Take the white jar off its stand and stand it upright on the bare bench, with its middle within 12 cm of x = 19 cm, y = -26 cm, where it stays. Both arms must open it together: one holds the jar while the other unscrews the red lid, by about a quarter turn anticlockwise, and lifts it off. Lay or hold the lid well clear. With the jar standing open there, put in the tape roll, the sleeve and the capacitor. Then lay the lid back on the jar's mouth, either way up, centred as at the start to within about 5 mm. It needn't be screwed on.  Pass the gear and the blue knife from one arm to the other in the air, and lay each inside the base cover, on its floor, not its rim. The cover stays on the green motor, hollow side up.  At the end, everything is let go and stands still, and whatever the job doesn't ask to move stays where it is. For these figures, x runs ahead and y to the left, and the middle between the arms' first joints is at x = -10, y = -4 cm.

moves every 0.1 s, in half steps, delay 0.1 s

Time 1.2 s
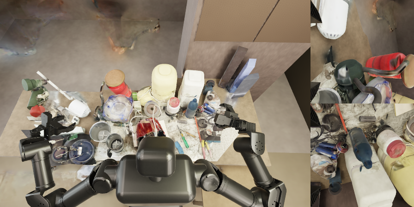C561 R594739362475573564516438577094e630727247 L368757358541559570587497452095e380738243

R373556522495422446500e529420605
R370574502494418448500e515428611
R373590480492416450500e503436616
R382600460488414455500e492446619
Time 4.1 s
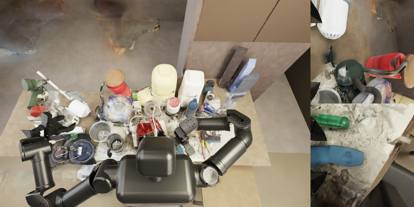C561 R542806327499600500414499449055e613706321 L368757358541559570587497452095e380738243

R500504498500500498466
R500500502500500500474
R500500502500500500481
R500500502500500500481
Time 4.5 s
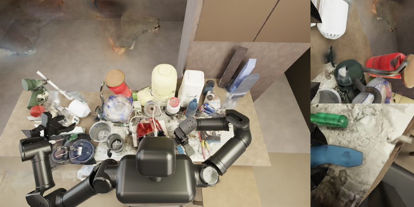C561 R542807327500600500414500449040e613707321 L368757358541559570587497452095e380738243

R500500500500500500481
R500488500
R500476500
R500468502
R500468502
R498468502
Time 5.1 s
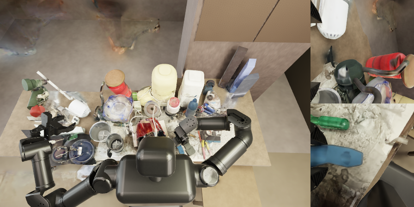C561 R542803326500600499414500449040e613705320 L368757358541559570587497452095e380738243

R498468502
R500468502
R500476502
R498488502
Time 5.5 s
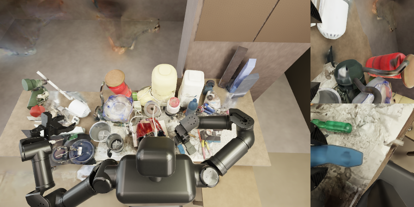C561 R542797327500600499414500449040e614702319 L368757358541559570587497452095e380738243

R500496500
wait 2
R502496500500504502490e506498494
R510492498496512504490e517492481
R518486493490526508490e530486465
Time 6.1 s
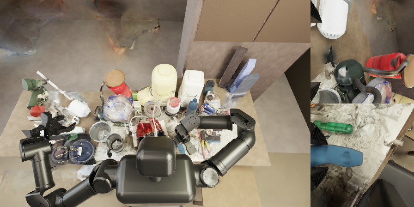C561 R542796327499600499413499451040e616701317 L368757358541559570587497452095e380738243

R520480493487540515490e541482446
R514470495485550521490e551484428
R502460500481560529490e554492411
R484450511482568541490e555506397
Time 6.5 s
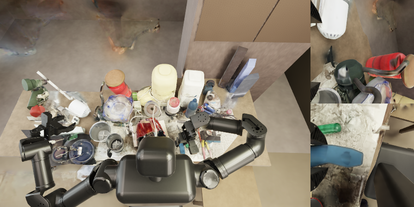C561 R545791325484598490403483481040e624699305 L368757358541559570587497452095e380738243

R467436526482572553490e551524387
R450418538483572565490e543546386
R441400557485572573490e531568390
R435382569486568581490e517590403
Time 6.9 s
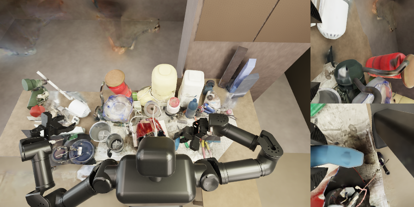C561 R536775331441581496423445534040e633706284 L368757358541559570587497452095e380738243

R440366577484560587490e500602422
R444352579484552591490e485622445
R454348576486542591490e470626465
R463350566484532589490e459622488
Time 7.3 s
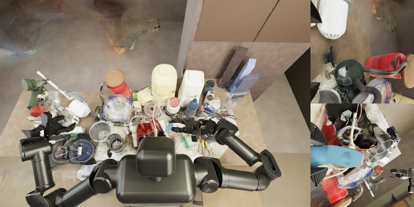C561 R524747347408531523490423563040e633727269 L368757358541559570587497452095e380738243

R469362556484522581490e452612508
R472376541485512573490e447598523
R473394529487504561490e449582530
R477418521488500549490e453562530
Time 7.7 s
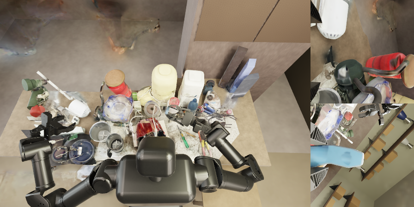C561 R518719358409481537540440569040e624748270 L368757358541559570587497452095e380738243

R482438511492498534490e465544526
R488464505495498520490e479524515
R494484500498500508490e490510506
R498496500
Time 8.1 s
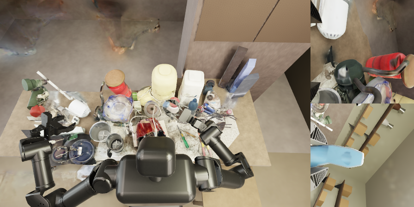C561 R515709361415464538551454572040e618757274 L368757358541559570587497452095e380738243

R498496500
R500498500
hold
hold
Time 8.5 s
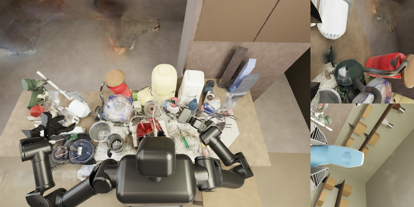C561 R515709361415464538552455573040e617757274 L368757358541559570587497452095e380738243

L502494504500502502500e498496502
L509476514502508506500e490482508
L521452527507516512500e481464519
L536430540509524516500e473448529
L557416553511532520500e468434544
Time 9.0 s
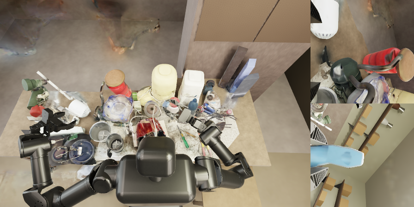C561 R515709361415464538552455573040e617757274 L371750362543559568583503444095e378733246

L583406564513540521500e469424560
L613402569513548521500e472416575
L645404569513556519500e480414591
L677412562515560515500e491418603
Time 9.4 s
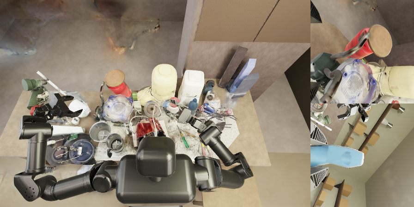C561 R515709361415464538552455573040e617757274 L392730375555560558560521423095e372717259

L705422548515566511500e503424614
L726436529512570505500e518434623
L739446507510572500500e532446631
L737454483510572496500e544462628
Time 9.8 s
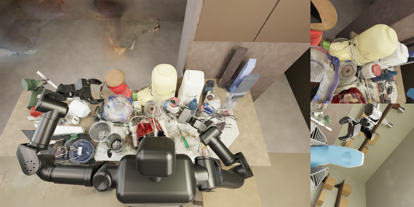C561 R515709361415464538552455573040e617757274 L436713384574559533515533407095e374703283

L732460459508572490500e556476623
L715464438505568484500e564488615
L691466425503562480500e565500601
L660466420499554480500e566506587
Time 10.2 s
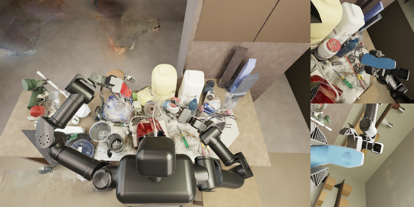C561 R515709361415464538552455573040e617757274 L483704374586550494471539412095e385697307

L631468424499548480500e562512573
L599470433499538482500e553514556
L566478451497526486500e540512538
L537486470498516490500e523508521
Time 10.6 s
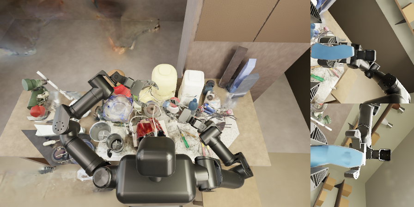C561 R515709361415464538552455573040e617757274 L508698359586539466451544425095e396699321

L514494489500506496500e508504508
hold
hold
hold
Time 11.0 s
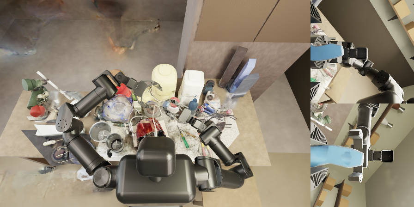C561 R515709361415464538552455573040e617757274 L511696356585536462449545427095e398700323

hold
L514506493500500500464
L525508487500500500464
L525508483500502502468
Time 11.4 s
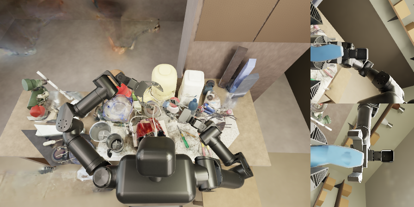C561 R515709361415464538552455572040e617757274 L513697356585536463449545427084e399700324

L518508489500502502482
L516506493
L514506493
L512506493
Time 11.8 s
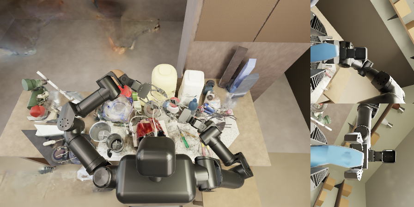C561 R515709361415464538552455572040e617757274 L516698354585536462448545427059e400700325

L512506493
L512506493
L510506494
L510506496
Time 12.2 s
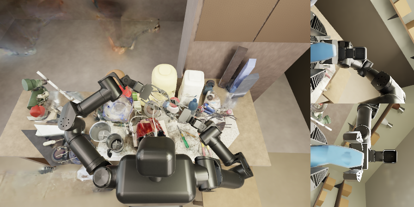C561 R515709361415464538552455572040e617757274 L519699352585537462448545427059e401700325

L506506498500500500461
L502504498500500500461
L500502500500500500470
L500502500500500500484
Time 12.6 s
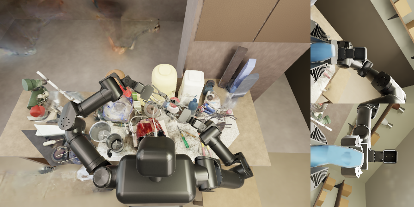C561 R515709361415464538552455573040e617757274 L520699352585537462448545427037e401700325

L500502500500500500484
L500502500500500500484
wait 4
R500500500500500500540
R500498500500500500540
R500500500500498500540
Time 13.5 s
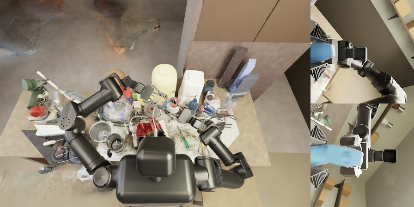C561 R515708361415463538552455572054e617757274 L520700352585537462448545427037e401700325

R498500500500498500531
R500502502500500500518
R500502500500500498510
hold
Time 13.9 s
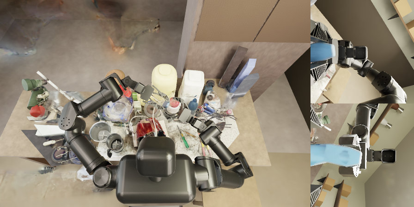C561 R515708361415463537552455573093e617757274 L520700352585537462448545427037e401700325

hold
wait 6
L486494507e496498496
L463484516e488498491
L457480522e487498489
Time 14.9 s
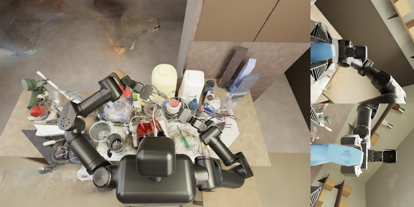C561 R515708361415464537551454573095e618757274 L517699353585537461448545428037e401700325

L477486513e494498494
L496496504
hold
hold
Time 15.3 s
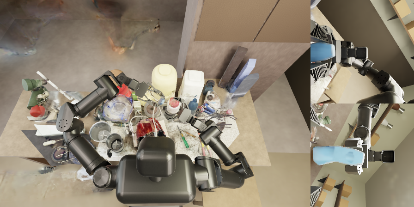C561 R515708361415464537551454573095e618757274 L513697355585537462448545427037e399699324

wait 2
L500510502504500504490e500496500
L495538512511500512490e502488500
L485574525521500525490e504476498
L468606540528500539490e506466498
L444624549534502548490e508456496
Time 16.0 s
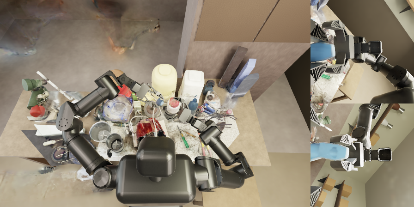C561 R515708361415464537551454573095e618757274 L511708359579551467442546433037e400696323

L415636560537504556490e506452492
L381636566537506562490e505448488
L351622567535504566490e503448482
L331598562529504567490e501450478
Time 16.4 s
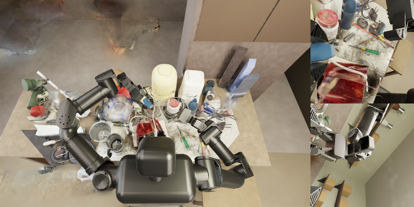C561 R515708361415464537551454573095e618757274 L490735371548586484422534447037e401687322

L324572552523504563490e501454478
L336548542519502555490e501460480
L367526528512502541490e499470482
L417512514505502526490e500482490
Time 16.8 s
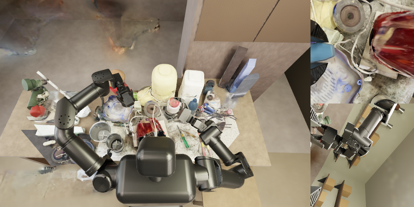C561 R515708361415464537551454573095e618757274 L457749381508600498412506454037e401678318

L466504506502500510490e500494496
L494500500
hold
hold
